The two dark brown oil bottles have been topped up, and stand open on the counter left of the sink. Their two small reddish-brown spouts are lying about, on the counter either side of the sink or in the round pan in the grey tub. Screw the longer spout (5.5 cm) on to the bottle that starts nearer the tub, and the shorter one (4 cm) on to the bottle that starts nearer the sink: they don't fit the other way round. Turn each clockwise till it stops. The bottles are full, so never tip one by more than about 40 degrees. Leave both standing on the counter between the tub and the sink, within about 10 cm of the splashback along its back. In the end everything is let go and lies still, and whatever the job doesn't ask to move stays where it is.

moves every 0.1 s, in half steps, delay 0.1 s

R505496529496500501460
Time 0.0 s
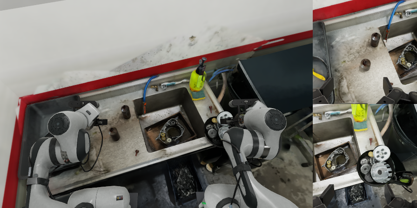C556 R597709361501587548600497503090e582666211 L422706358497587550600502502090e442667207

R508490558494500501460
R511488569492500501460
R512506585489502502472
R513526593488500502487
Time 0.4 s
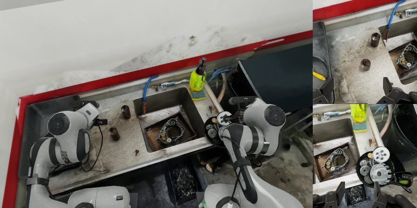C556 R598708365502588547600497503052e582662215 L422706358497587550600502502090e442667207

R512544597488500502500
R509538581489500502500
R507542578489500502500
R505544578491500503500
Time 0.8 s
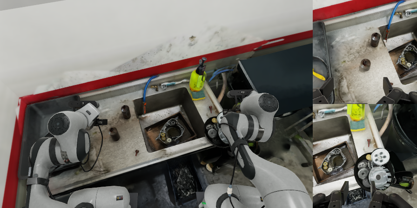C556 R600715376502590543600497502043e583651229 L422706358497587550600502502090e442667207

R506550582491500505500
R502542571493500505500
R504546574493500505500
R503550578493500505500
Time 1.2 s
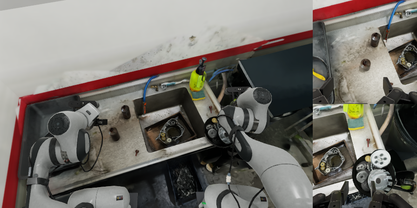C556 R601723385502592539600497502043e585644242 L422706358497587550600502502090e442667207

R502556582493500505500
R500546571493500505500
R502550573493500505500
R501554577493500505500
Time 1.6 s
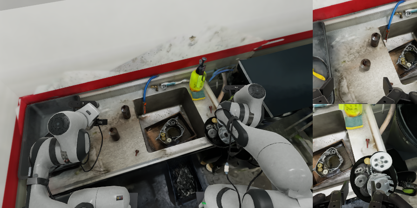C556 R603731393502594535600497501043e586640255 L422706358497587550600502502090e442667207

R502560582493500505500
R502550571493498503500
R502554573493498503500
R503558576493498503500
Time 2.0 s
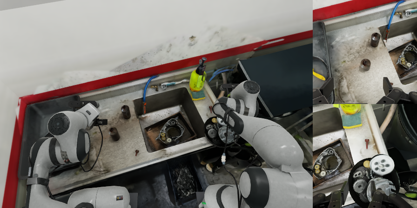C556 R604740401502595532600498501043e587638269 L422706358497587550600502502090e442667207

R505564580493498505500
R502552569495498505500
R504556574495500503500
R503560576
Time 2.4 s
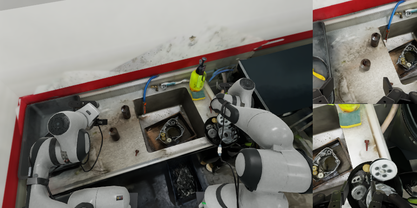C556 R605749409501596528600499501043e588639283 L422706358497587550600502502090e442667207

R503566580497500504500
R503556567
R504560570
R506562572
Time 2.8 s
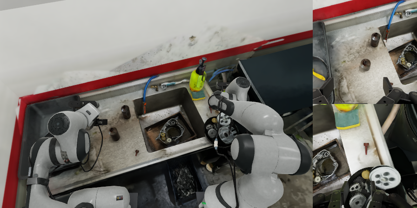C556 R606758417501597526600499500043e588642296 L422706358497587550600502502090e442667207

R505568576
R505556568
R504562570
R504564572
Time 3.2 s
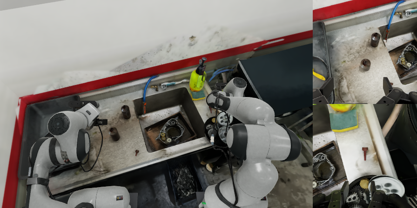C556 R607768425501597526600499500043e588646307 L422706358497587550600502502090e442667207

R503570576
R501560565
R501564567
R503568567
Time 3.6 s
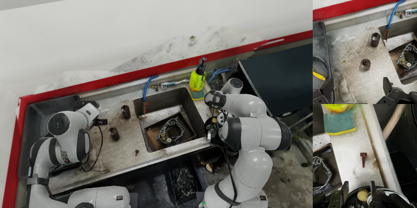C556 R608777432501597525600499500043e588652317 L422706358497587550600502502090e442667207

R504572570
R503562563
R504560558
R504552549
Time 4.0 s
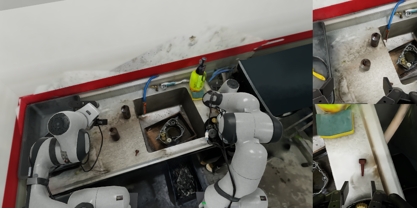C556 R609787438501597525600499500043e589659326 L422706358497587550600502502090e442667207

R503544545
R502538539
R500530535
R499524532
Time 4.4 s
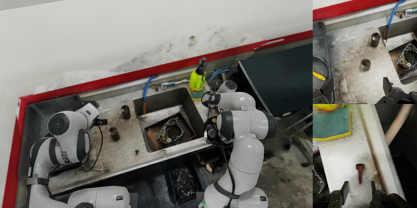C556 R610794442501597525600499500043e589664332 L422706358497587550600502502090e442667207

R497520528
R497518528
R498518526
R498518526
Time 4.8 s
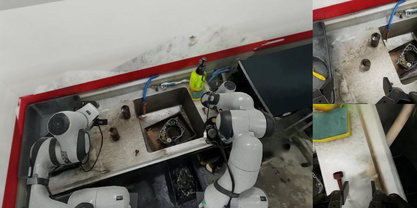C556 R610798444501597525600499500043e590667334 L422706358497587550600502502090e442667207

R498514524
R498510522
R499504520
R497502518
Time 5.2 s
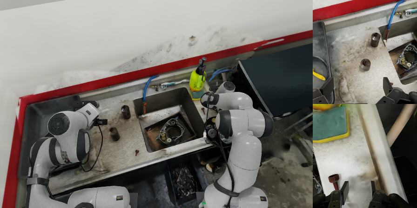C556 R610800445501597525600499500043e590668336 L422706358497587550600502502090e442667207

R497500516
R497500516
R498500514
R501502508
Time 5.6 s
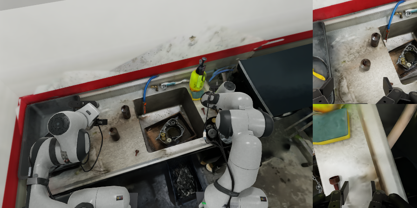C556 R610799446500597526600500500043e590669336 L422706358497587550600502502090e442667207

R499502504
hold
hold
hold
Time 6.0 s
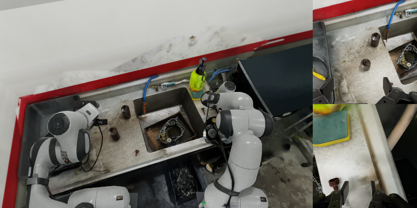C556 R610800447499596526600500501043e591670336 L422706358497587550600502502090e442667207

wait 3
R475492494498488500500
R453488488498480500500
R442486484498476500500
R443488480498478500500
R453490476498480498500
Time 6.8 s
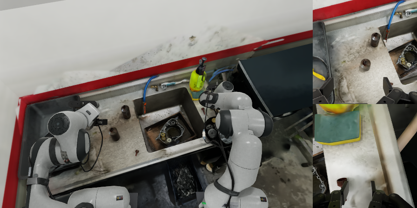C556 R604800448497596527600501509043e590670337 L422706358497587550600502502090e442667207

R464490472498484498500
R473492469498486498500
R477490468498488498500
R479490468498490498500
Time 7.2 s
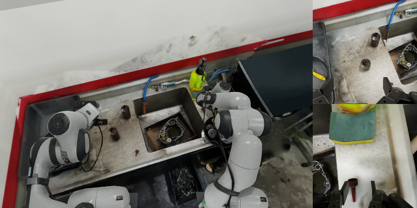C556 R598801448494596526599501517043e590670337 L422706358497587550600502502090e442667207

R481488468498490498500
R483488469498490498500
R485486469498490498500
R491486472498494498500
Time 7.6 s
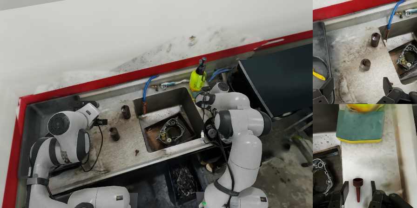C556 R595802447493596526598501521043e589670337 L422706358497587550600502502090e442667207

R494484473
R498484473
R500484474
R500484474
R500484474
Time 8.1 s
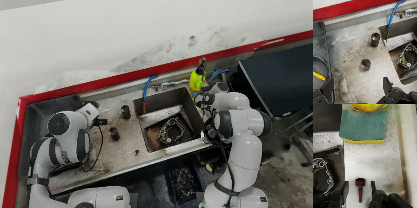C556 R593802447493596526597501522043e589669336 L422706358497587550600502502090e442667207

R502484474
R501488480
R502494488
R503500496
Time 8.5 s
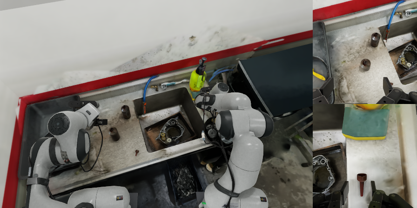C556 R593799444493596526597501524043e589667334 L422706358497587550600502502090e442667207

R502504502
R501506504
R501506506
R501506506
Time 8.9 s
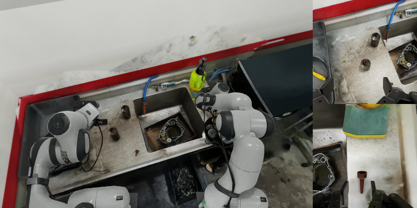C556 R594799443493597525597500524043e589666333 L422706358497587550600502502090e442667207

R499506506
R499506506
R499506506
R501506506
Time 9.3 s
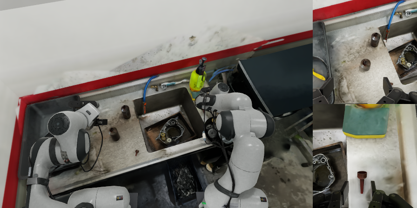C556 R594799443494597525597500523043e589666333 L422706358497587550600502502090e442667207

R501506506
R501506506
R501504506
R501502506
R501500506
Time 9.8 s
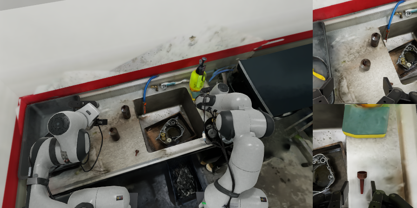C556 R594800443494597525597500523043e589666334 L422706358497587550600502502089e442667207

R501500506
hold
hold
R499520504
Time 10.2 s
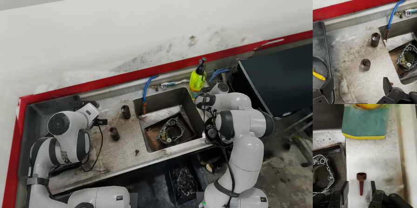C556 R594800444494596526597500523043e589667334 L422706358497587550600502502089e442667207

R501538508498502500500
R501536508
R500544510
R500542512
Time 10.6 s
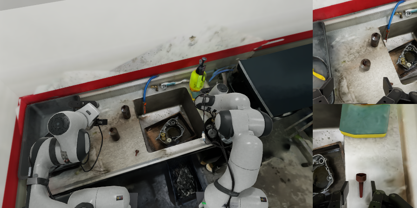C556 R594804444494597525597501523043e589669336 L422706358497587550600502502089e442667207

R498540512
R498528510
R496522510
R497518508
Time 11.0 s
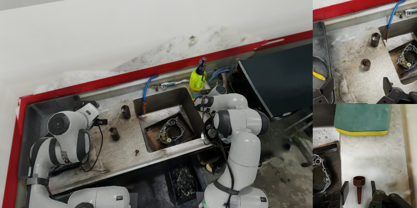C556 R594810445494597524597501522043e590673339 L422706358497587550600502502089e442667207

R497516508
R497516506
R497518506
R497518506
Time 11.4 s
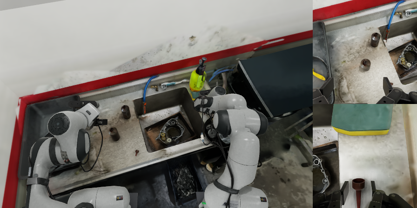C556 R594812446494597524597500522043e590675341 L422706358497587550600502502089e442667207

R497516506
R497510504
R497504504
hold
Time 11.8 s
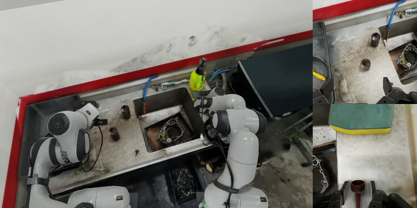C556 R594815446494597524598500522043e590677342 L422706358497587550600502502089e442667207

R498498502
R498498502
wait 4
R497498495
R495496491
R497496491
R497498491
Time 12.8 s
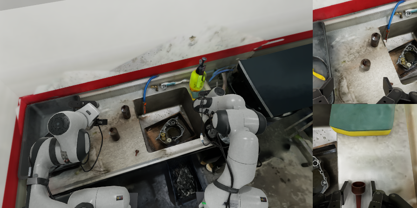C556 R593815447494597525597500522043e590677342 L422706358497587550600502502089e442667207

R497498491
R499498492
R499498492
R499498492
R499498492
R499498492
R499496492
R499496494
R499494496
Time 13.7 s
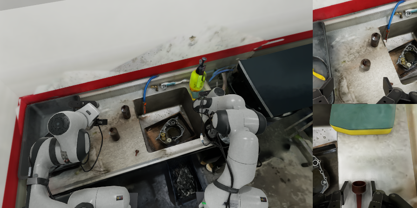C556 R593815446494597525597500522043e590677342 L422706358497587550600502502089e442667207

R499492496
R498492498
R499492496500502500460
R499494496500502500460
R499496496500502500460
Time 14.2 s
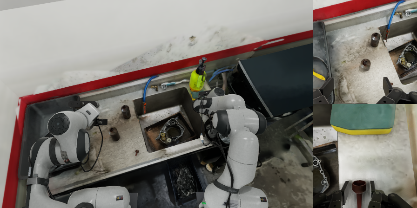C556 R593815446494597525597500522033e590677342 L422706358497587550600502502089e442667207

R500498498500502500475
R502500500500500500476
R502502500500500500476
R502502502500500500476
